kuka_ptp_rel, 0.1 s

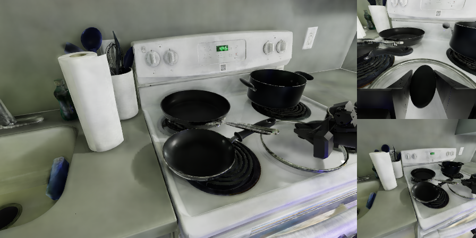R joints 38 73 33 21 15 5, 336 204 79, 88 35 -30, 37 -93 1, 32. Camera 15 682 401, 81 -25 -53, -31 -95 -2

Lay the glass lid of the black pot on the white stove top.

PTP_REL {A1 0.14, A2 0.94, A3 0.19, A4 0.81, A5 0.46, A6 0.21}
GRIP(24.9)
